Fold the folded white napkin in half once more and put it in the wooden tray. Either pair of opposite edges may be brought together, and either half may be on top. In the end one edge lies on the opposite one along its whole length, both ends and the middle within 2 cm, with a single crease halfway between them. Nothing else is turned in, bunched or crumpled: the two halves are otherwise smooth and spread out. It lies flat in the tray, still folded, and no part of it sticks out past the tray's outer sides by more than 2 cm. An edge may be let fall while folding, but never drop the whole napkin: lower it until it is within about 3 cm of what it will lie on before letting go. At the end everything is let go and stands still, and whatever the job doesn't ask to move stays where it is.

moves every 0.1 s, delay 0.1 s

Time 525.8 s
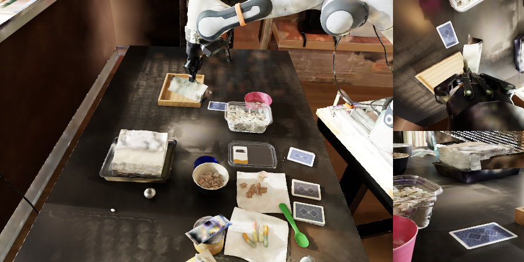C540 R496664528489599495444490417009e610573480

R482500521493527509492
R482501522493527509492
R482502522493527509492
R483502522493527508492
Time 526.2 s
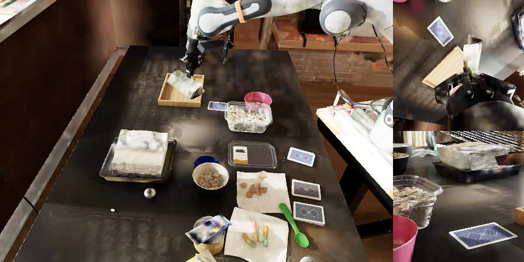C540 R494663534481598495426482435009e611574482

R483503522493527508492
R483504522493527508492
R482504523493527509492
R481506524493527509492
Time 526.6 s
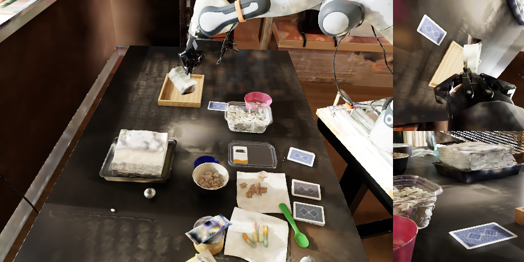C540 R492662540474596496413475457009e611575484

R482507525494527509492
R482510526494527509492
R481512527494527509492
R482519526493526509492
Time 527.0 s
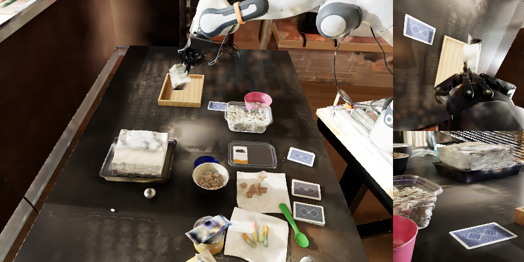C540 R490664546467594500407468482009e611577485

R483525526494525509492
R487533520495518507492
R491538514497511505492
R496539508497506501492
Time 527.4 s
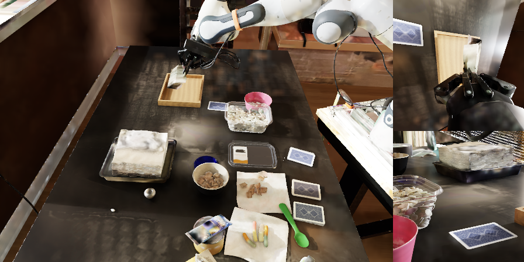C540 R489670552463593504407463504009e610582486

R500537505497503498492
R498525504498502499492
R500522504498502497492
R503519503497502495492
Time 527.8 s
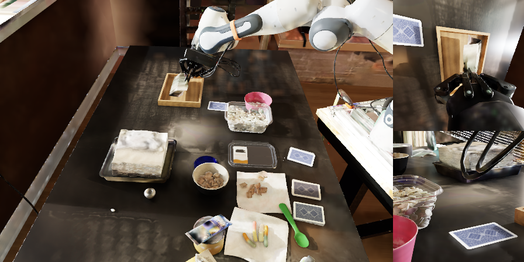C540 R491680553465594504406465506009e609588487

R504518502497502495492
R504517502498501495492
R503516502499501496492
R503515502499501496492
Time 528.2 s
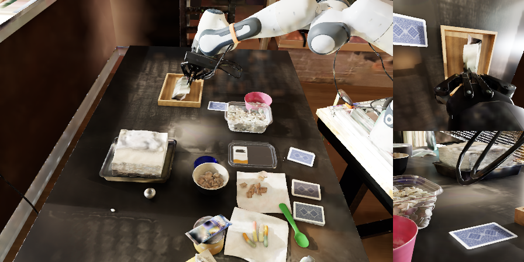C540 R493684553470595503405470507009e608590487

R502513502499501497492
R502512501
R502512501499501498492
R503512501
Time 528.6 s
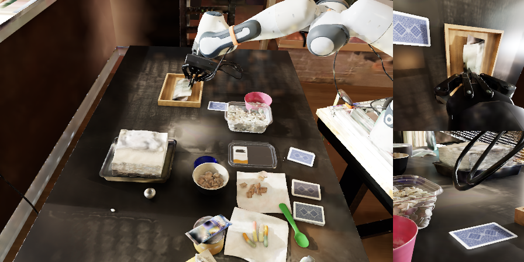C540 R495687553473596503404473507009e608592488

R503510501
R502508501
R501507500
R501506500
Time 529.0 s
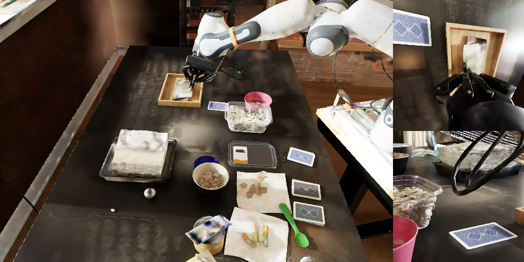C540 R495688553473596503404473508009e608592488

R501506500
R500505500
R500504500
hold
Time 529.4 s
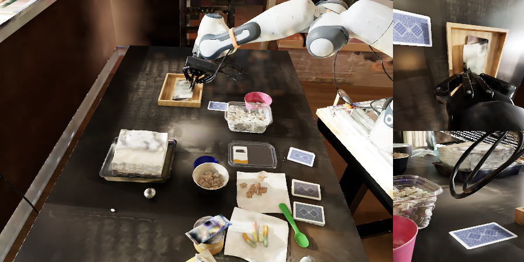C540 R496689553474597502404474508009e608593488

R498499501
R498498501
R498499502
R498499502
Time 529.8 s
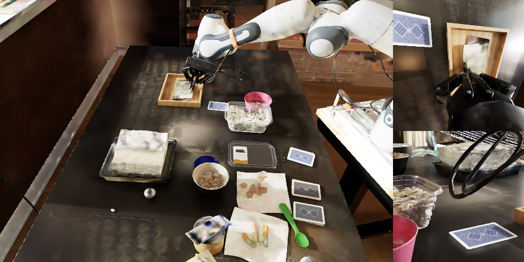C540 R496690553474597502404474509009e608593488

hold
hold
hold
hold
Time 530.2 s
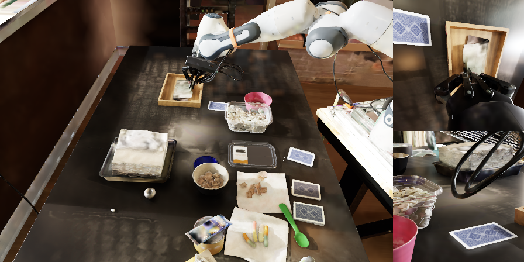C540 R496689554474597502404474509009e608594488

R500500499500500500520
R500500499500500500520
R500500499500500500520
R500500499500500500510
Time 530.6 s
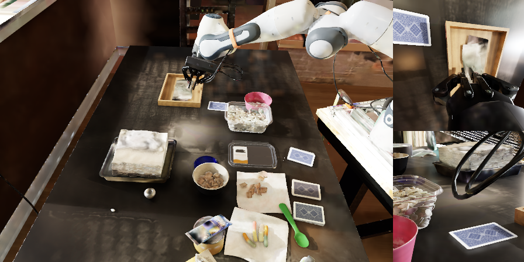C540 R496690554474597502404474508024e608594488

hold
hold
hold
hold
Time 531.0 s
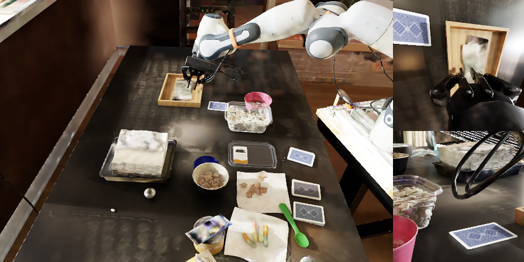C540 R496690554474597502404474508029e608594488

hold
hold
hold
R503489499
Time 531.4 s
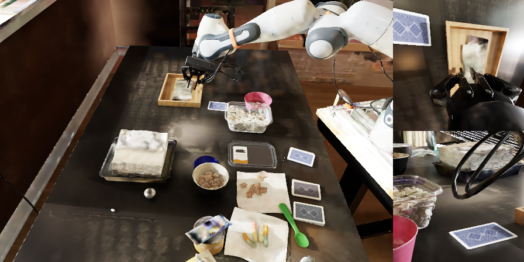C540 R496690554474597502404474508029e608594488

R506478498
R512460498
R519445497
R527435495499500499519
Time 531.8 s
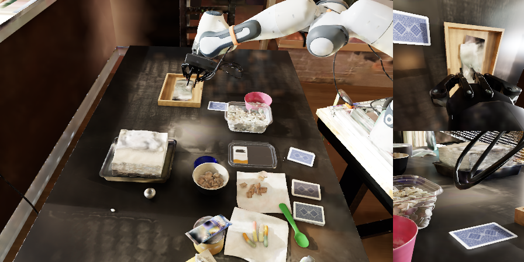C540 R495685554473596503404473509029e609590488

R533432493499499498519
R536438491499498497523
R537447490499498497513
R531467490499498497505
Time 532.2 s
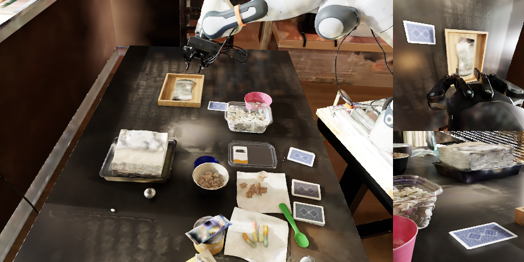C540 R498666555472596503404472509053e612576485

R526484491499498497500
R520496493
R516501495
R513501497
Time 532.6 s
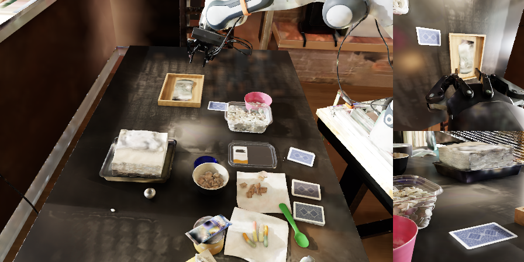C540 R502660553473596502404473510055e614568483

R512499498
R510497498
R507497498
R504498498
